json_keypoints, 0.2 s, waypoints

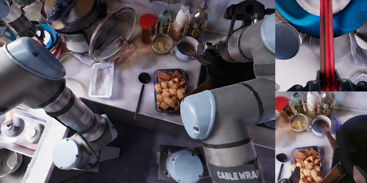R 372 -283 424, 46 0 -89, 0 -100 0, 88. L 489 490 217, -17 -17 -97, 71 -71 0, 24. Camera 44 -78 904, 33 8 -94, 10 -99 -5
{"right": {"points": [317.0, -283.8, 530.0, 372.2, -229.7, 423.6, 372.7, -337.2, 423.5]}, "left": {"points": [509.9, 511.2, 333.3, 504.8, 475.0, 217.0, 473.8, 505.9, 217.0]}}

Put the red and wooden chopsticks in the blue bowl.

{"left": {"points": [512.2, 513.4, 326.6, 498.7, 485.6, 210.2, 484.5, 499.7, 210.2]}}
